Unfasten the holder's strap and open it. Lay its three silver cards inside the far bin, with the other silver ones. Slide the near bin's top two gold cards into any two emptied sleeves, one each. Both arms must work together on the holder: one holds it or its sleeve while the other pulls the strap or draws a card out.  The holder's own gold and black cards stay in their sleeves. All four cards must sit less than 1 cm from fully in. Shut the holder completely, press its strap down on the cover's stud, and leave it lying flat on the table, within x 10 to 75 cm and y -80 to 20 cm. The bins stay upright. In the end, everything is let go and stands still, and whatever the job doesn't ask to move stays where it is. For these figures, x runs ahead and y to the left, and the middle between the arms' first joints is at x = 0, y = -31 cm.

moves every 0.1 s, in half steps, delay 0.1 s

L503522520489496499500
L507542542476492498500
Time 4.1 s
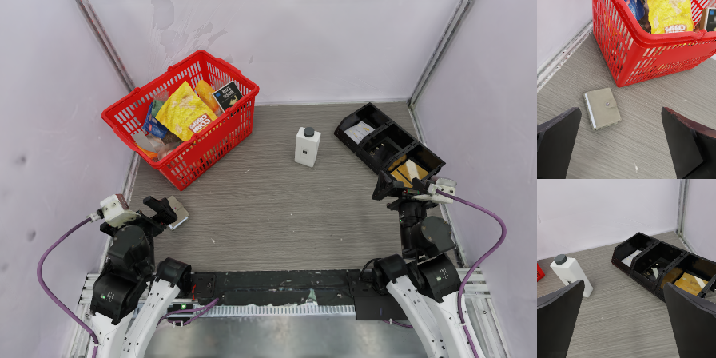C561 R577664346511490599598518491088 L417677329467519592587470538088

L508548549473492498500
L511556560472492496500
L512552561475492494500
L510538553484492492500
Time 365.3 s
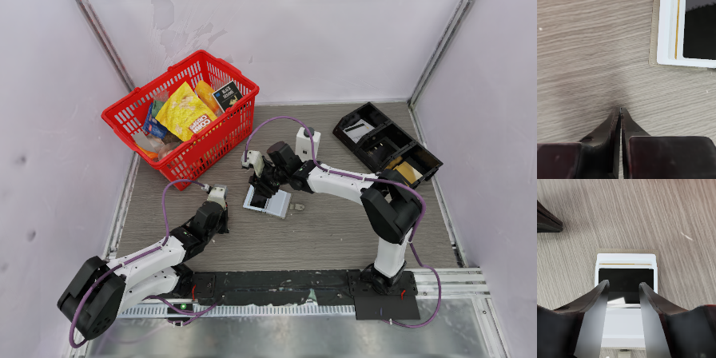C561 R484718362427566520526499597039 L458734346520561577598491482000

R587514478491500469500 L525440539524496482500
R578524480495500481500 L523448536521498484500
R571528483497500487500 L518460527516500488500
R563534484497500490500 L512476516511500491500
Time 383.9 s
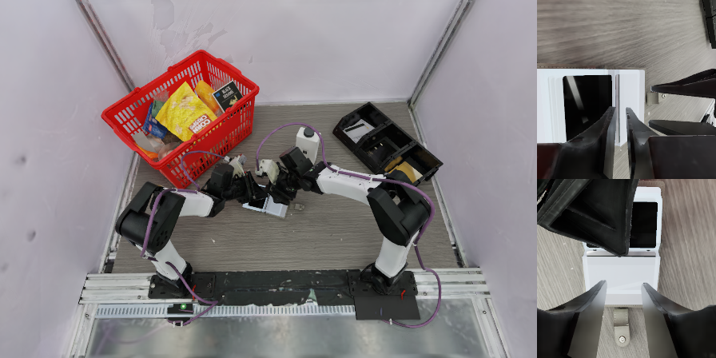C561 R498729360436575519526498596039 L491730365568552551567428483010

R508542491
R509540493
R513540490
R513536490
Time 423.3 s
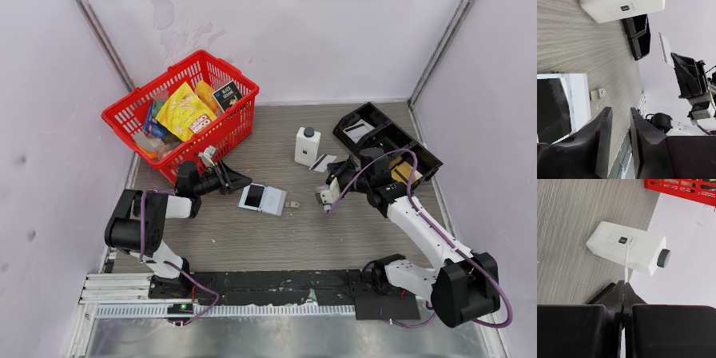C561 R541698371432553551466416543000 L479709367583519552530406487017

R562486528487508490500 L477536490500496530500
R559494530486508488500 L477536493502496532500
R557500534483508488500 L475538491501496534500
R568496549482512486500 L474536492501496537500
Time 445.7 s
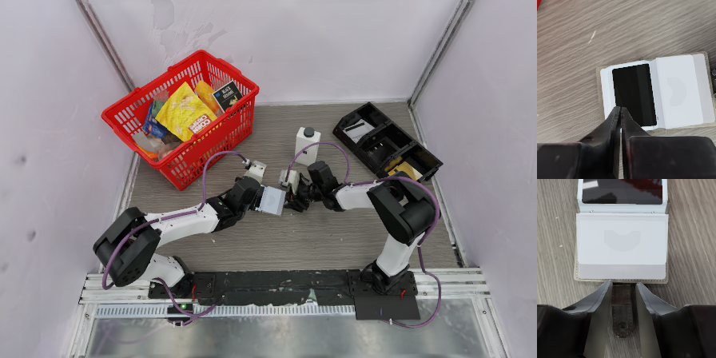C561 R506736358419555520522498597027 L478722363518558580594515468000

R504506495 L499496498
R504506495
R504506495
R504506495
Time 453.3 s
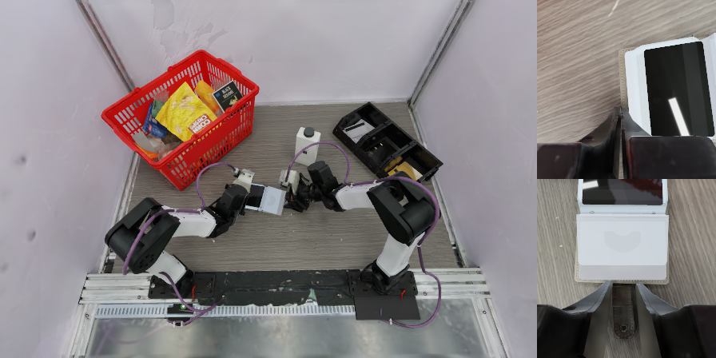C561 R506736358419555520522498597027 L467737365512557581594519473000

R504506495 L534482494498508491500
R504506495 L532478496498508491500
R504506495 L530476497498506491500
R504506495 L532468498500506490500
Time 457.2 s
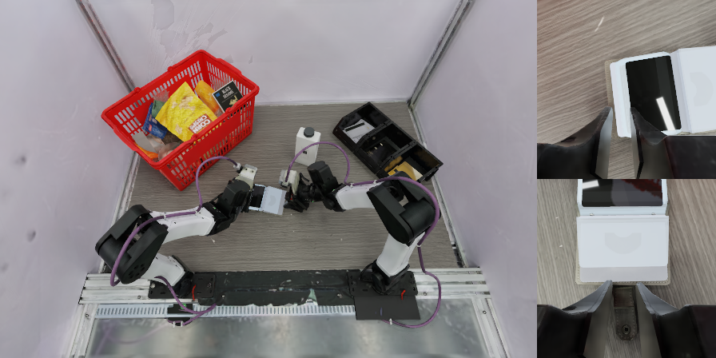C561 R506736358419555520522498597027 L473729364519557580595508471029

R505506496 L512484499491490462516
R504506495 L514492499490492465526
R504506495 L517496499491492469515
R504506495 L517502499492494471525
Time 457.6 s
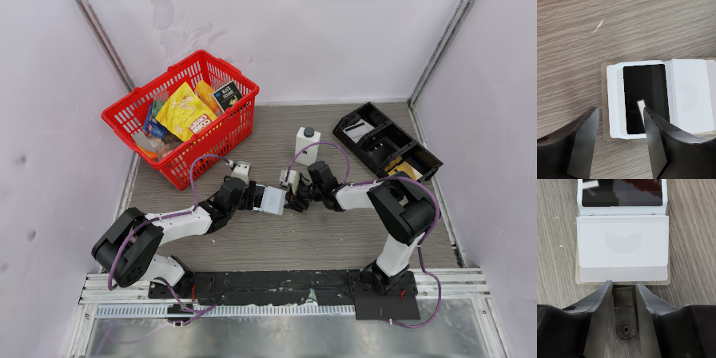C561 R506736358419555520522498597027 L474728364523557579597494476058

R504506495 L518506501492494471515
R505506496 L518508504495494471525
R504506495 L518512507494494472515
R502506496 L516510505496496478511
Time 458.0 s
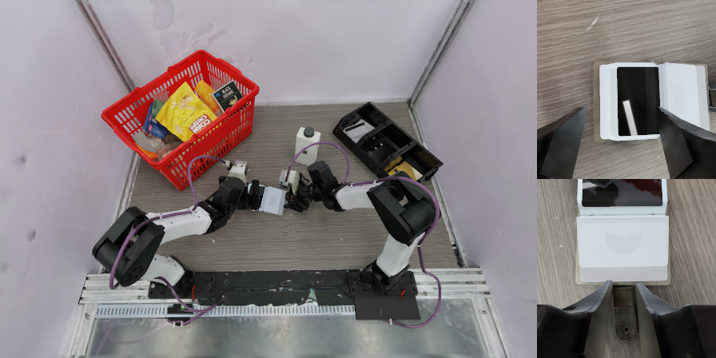C561 R506736358419555520522498597027 L476729364526557578597484480086

R504506495 L512504506497498482500
R504506495 L510504503499500486500
R505506496 L507510502500500490500
R504506495 L504518502499500493500
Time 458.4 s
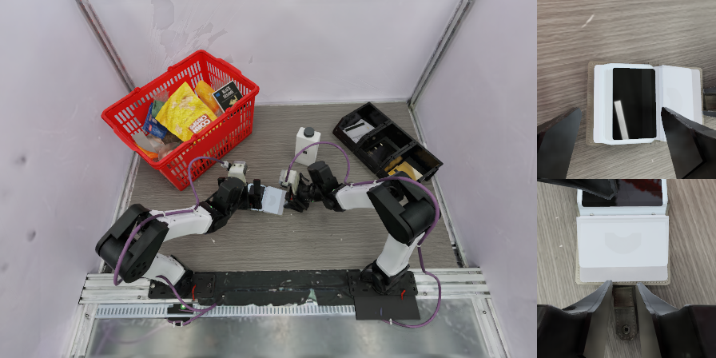C561 R506736358419555520522498597027 L477730364527556578596479482087

R504506495 L504522502499500493500
R504506495 L504514502499500493500
R504506495 L505510504501500492500
R504506495 L506508505501502492500
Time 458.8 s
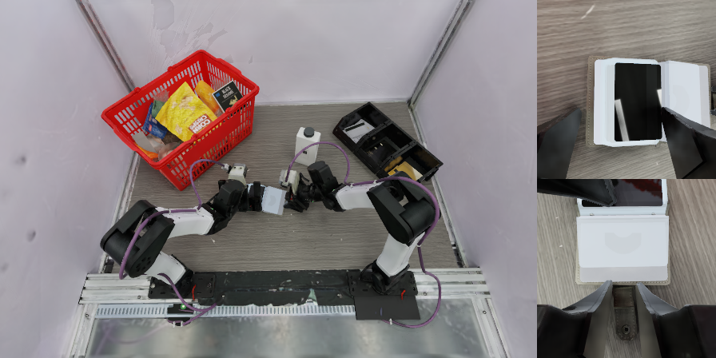C561 R506736358419555520522498597027 L477733364527557577596479482087

R505506496 L506508505501502492500
R504506495 L504508502501502494500
R504506495 L504502502
R504506495
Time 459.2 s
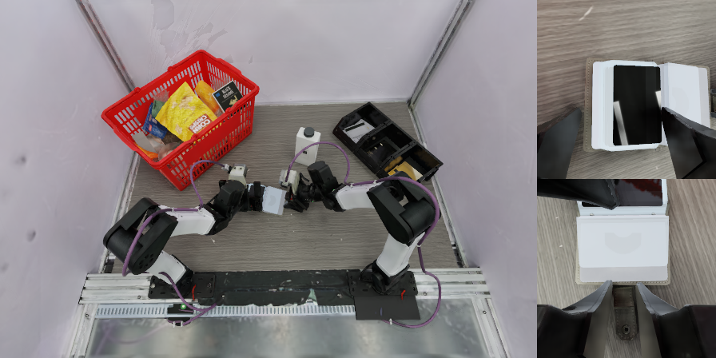C561 R506736358419555520522498597027 L477734365528556578596478482087

R504506495
R504506495
R504506495
R504506495
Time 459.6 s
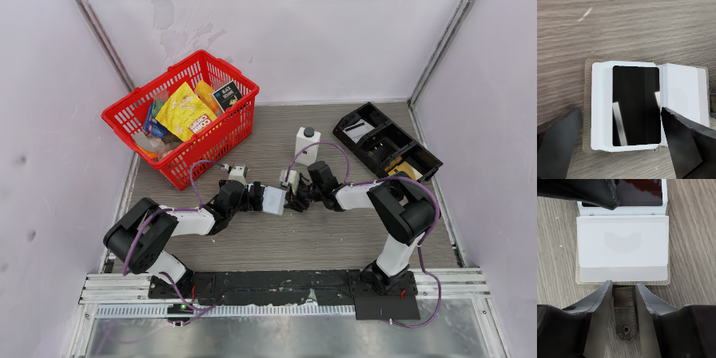C561 R506736358419555520522498597027 L477734365528556578596478481087

R504506495 L500504497
R503506498 L500504497
R504506495 L499504496
R504506495 L498504497
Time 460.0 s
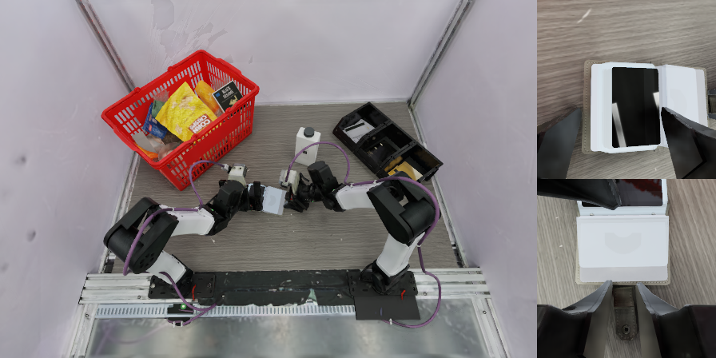C561 R506736358419555520522498597027 L478734365529555578595477481087

R504506495 L498504497
R504506495 L498504497
R504506495 L498504497
R504506495 L498504497
R505506496 L498504497
R505506496 L498504497
R504506495 L498504497
R504506495 L498504497
R504506495 L498504497
R502506496 L498504497
R504506495 L498504497
R505506496 L498504497
R504506495 L498504497
R504506495 L498504497
R504506495 L505504496
R504506495 L514502495
R504506495 L519502493
R505506496 L527502492
R505506496 L529502492
R504506495 L534500494
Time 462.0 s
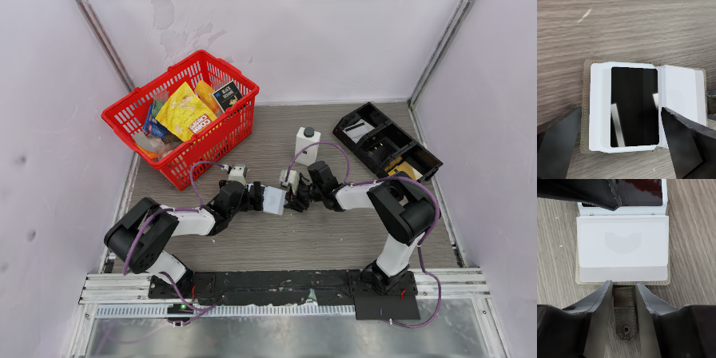C561 R506736358419555520522498597027 L478734365528555579596477482087

R504506495 L532500496
R504506495 L528500496
R505506496 L526500495496504498500
R504506495 L526496495495504496500
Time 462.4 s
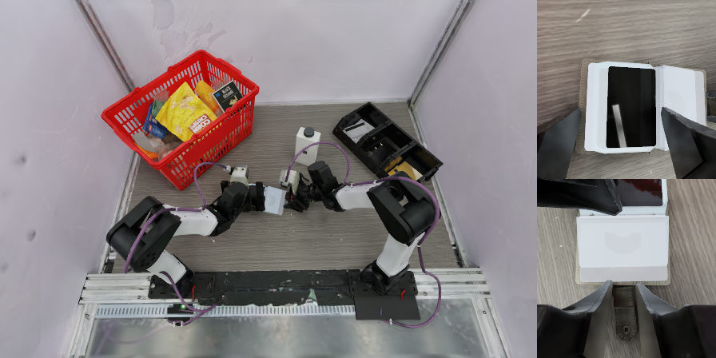C561 R506736358419555520522498597027 L479734365526554580596478484087

R504506495 L528492494495504496500
R504506495 L528488494495506496500
R503506498 L528484494496506495500
R505506496 L529480492498506497500
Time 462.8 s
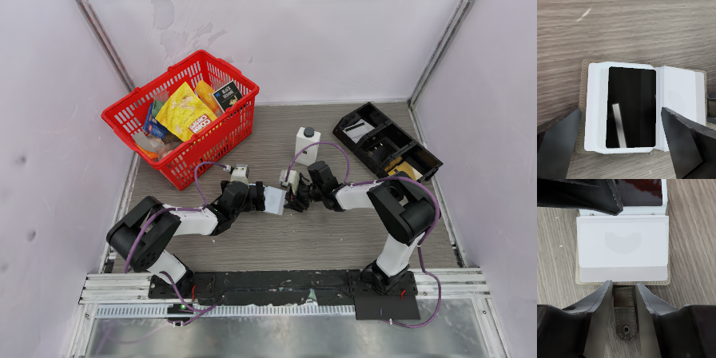C561 R506736358419555520522498597027 L479734365525555579596478485087

R504506495 L531476494498506497500
R504506495 L531476494499506496500
R504506495 L530476497501506494500
R504506495 L532476498502506493500
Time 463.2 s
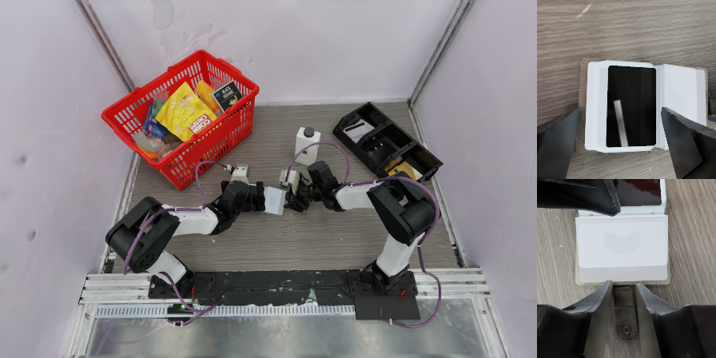C561 R506736358419555520522498597027 L479734364524557578597479485087

R504506495 L530476500502506493500
R504506495 L530476500502506493500
R504506495 L530476500502506493500
R504506495 L530476500502506493500
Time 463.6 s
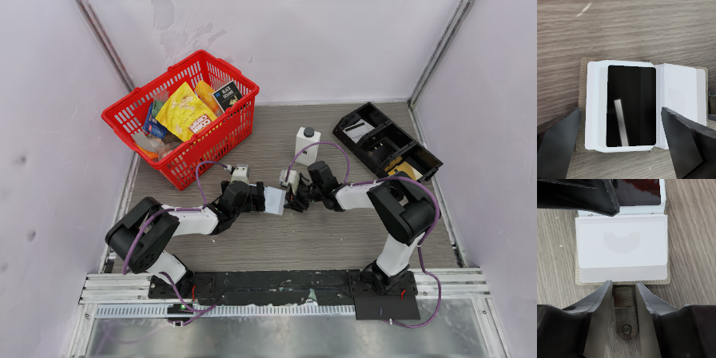C561 R506736358419555520522498597027 L479734364524558578597480485087

R504506495 L528476504504506492500
R504506495 L528476506504506489500
R504506495 L527474509506506488500
R504506495 L527474509506506488500
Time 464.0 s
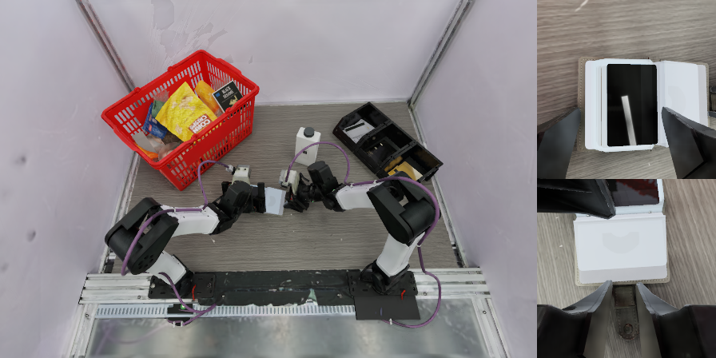C561 R506736358419555520522498597027 L479734363523560577597481486088

R505506496 L525476509507506489500
R504506495 L523476510507506489500
R504506495 L523476510507506489500
R504506495 L524472512507506489500
R504506495 L524466514507506489500
R504506495 L525460516507506489500
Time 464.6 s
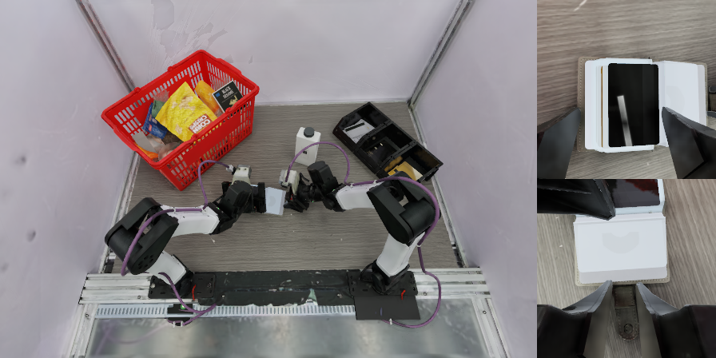C561 R506736358419555520522498597027 L479734363523560577597481486088

R504506495 L526456518507506489500
R505506496 L526454518509506488500
R503506498 L526452520509506488500
R504506495 L526458518509506488500
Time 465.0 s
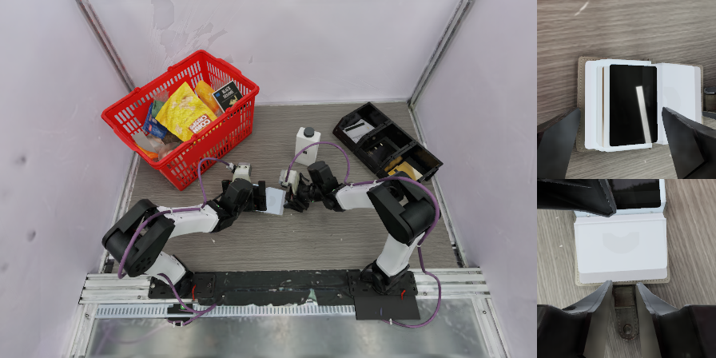C561 R506736358419555520522498597027 L480731363523560576597482486089

R504506495 L526464518509506488500
R504506495 L524472514509504488500
R504506495 L523478513507504489500
R504506495 L521478514507504489500
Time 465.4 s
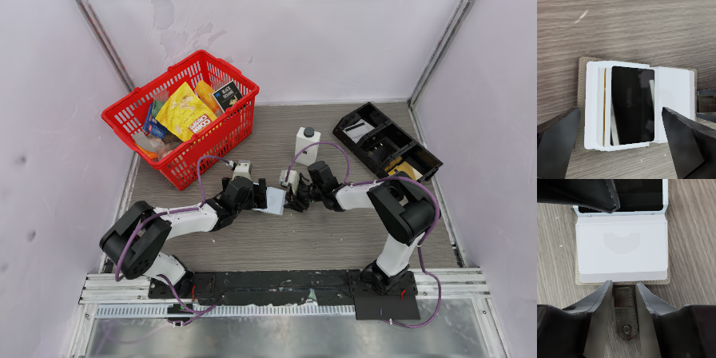C561 R506736358419555520522498597027 L480730364523560577597481486089

R504506495 L521478514507506489500
R504506495 L523478513507506489500
R504506495 L523478513507506489500
R505506496 L523478513507504489500
R503506498 L521478511507506489500
R502506496 L521468511505504484500
R504506495 L521458511504504476500
R502506496 L522450508502504470492
R504506495 L521450507500506467492
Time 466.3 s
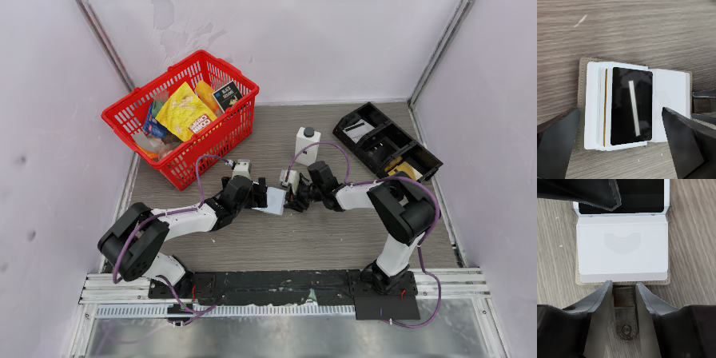C561 R506736358419555520522498597027 L481727364525558578596478485088

R503506498 L516458505496504465487
R504506495 L498472507494498469493
R502506496 L479484512494490472488
R502506496 L471488518494486472492
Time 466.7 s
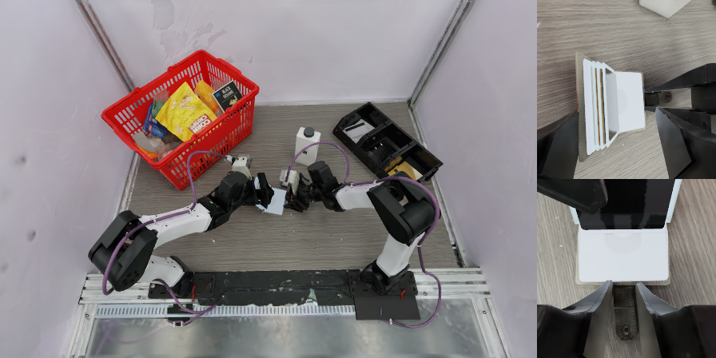C561 R506736358419555520522498597027 L489718362545552573587456478074

R503506498 L468494517494484472487
R505506496 L470504513491486472492
R502506496 L465518510492486486494
R502506496 L460528511495484496500
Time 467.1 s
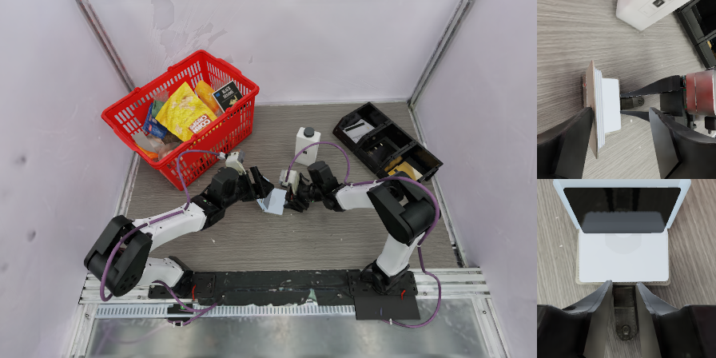C561 R506736358419555520522498597027 L492711363555544571576439480060

R503506498 L459534512498484507500
R503506498 L454536515499484511500
R502506496 L451540515498482514500
R502506496 L449542516499482516500
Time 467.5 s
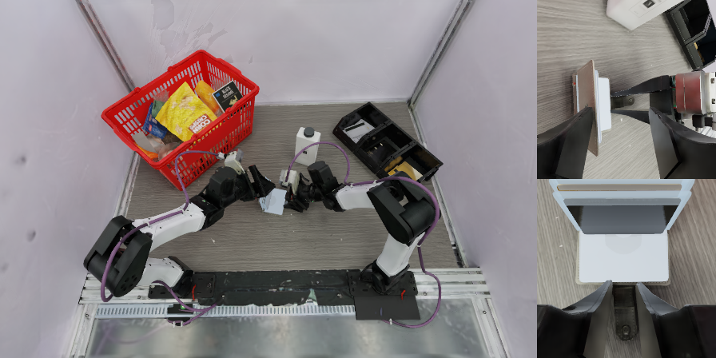C561 R506736358419555520522498597027 L493710362558542570572434480060

R503506498 L454538515499484516500
R503506498 L465526514501486512500
R502506496 L477512513503490510500
R503506498 L488508507503494508500
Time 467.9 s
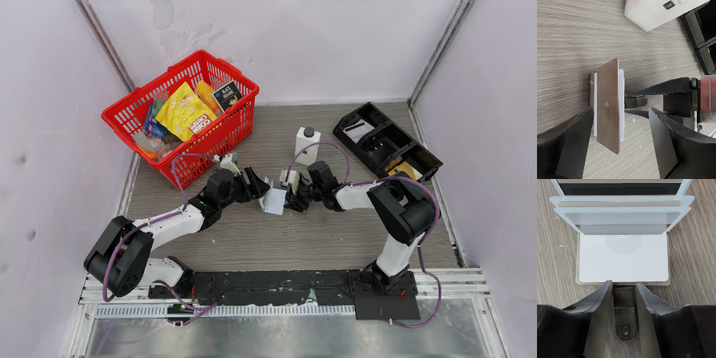C561 R506736358419555520522498597027 L488714363552545572576436485060

R503506498 L494506505
R502506496 L498506501
R503506498 L502504499
R502506496 L502504499
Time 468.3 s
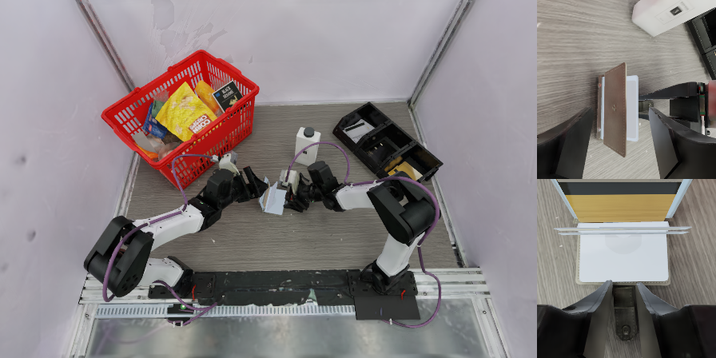C561 R506736358419555520522498597027 L486714364549545574578439486060

R503506498 L503504498
R502506496 L503504498
R503506498 L503502498
R502506496 L503502498
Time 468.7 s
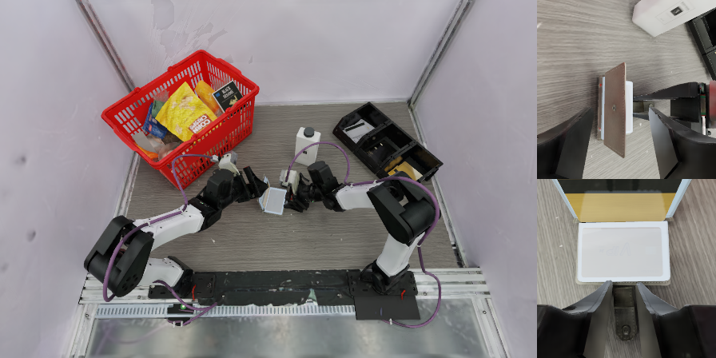C561 R506736358419555520522498597027 L486715364549546574578439486060

R502506496
R502506496
R503506498
R503506498 L519494488495502484491
R503506498 L534490476494502469491
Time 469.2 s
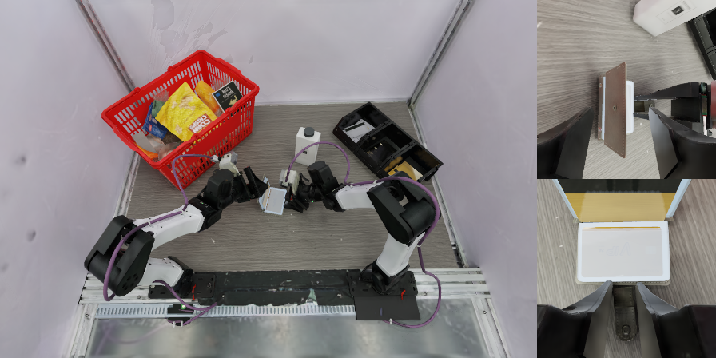C561 R506736358419555520522498597027 L486715364549546574578439486059

R502506496 L550492469491502459484
R502506496 L560494466490500452490
R502506496 L562496475490486465485
R503506498 L556498484490472477491
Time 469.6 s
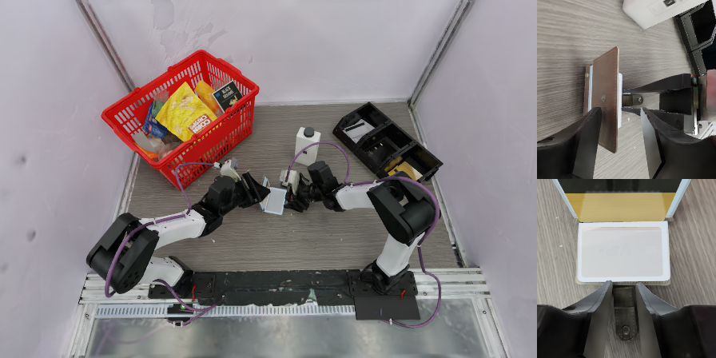C561 R506736358419555520522498597027 L491717360555542572569429489041

R503506498 L544504491488458491482
R502506496 L527514502489448499488
R502506496 L510522513487440503479
R503506498 L499530516485436507486
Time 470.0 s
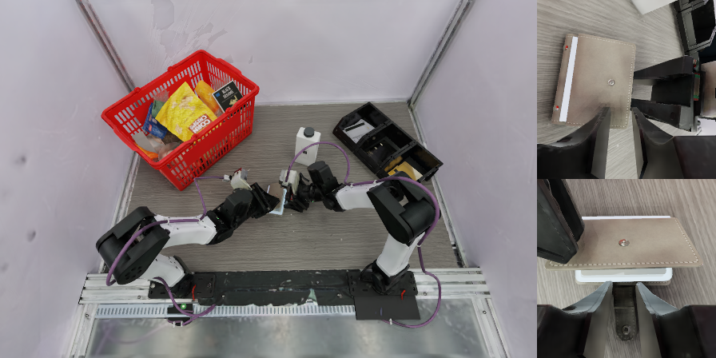C561 R506736358419555520522498597027 L501722354546546576567426504019

R509484498 L487534515485436509486
R514462499 L478536514486438511500
R523444497496500488506 L474530515490450510493
R527432499495498484506 L473524514493462508500
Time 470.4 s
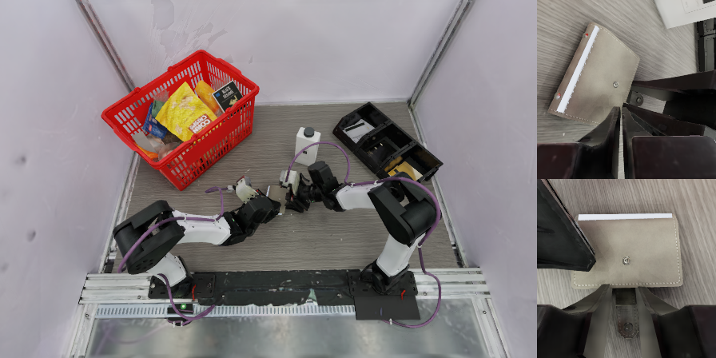C561 R508736356420558517522501598029 L501728355525554580567430525000

R522422508501498484500 L476514511498472507500
R516418518507498487500 L485506509500482503500
R514422522510498490500 L492500509502486503500
R510426525511498491500 L496496508501490502500
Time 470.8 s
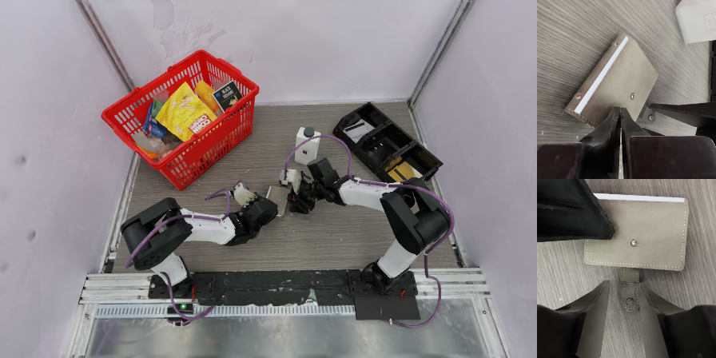C561 R512733353427567512521505598033 L499731355518556581566432532000

R504428528514498495500 L496498508502492503500
R500428530515498496500 L496500508502492503500
R498426530517498499500 L496500508502494503500
R497422532518498501500 L496502508502494503500
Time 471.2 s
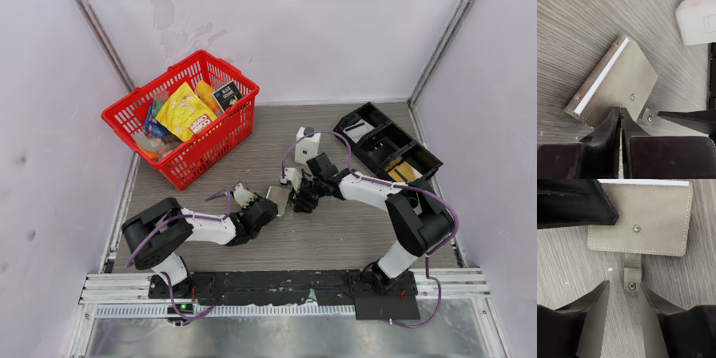C561 R515731352434574509521507598033 L499731355518555582565431532000

R494424532518498504500 L495504506501494504500
R490428536518498507500 L494502505501494504500
R487434535520498510500 L492504503501494504500
R483438536520498513500 L492502503499494506500
